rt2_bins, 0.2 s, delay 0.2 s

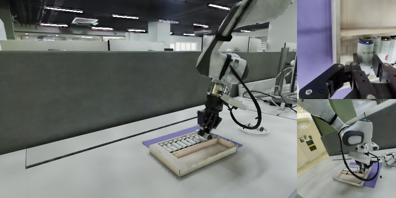R 583 -84 40, 4 37 -93, 9 92 37, 23. Camera 150 499 354, 80 -55 -22, -57 -82 -2

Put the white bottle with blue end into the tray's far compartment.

0 128 128 128 127 128 129 131
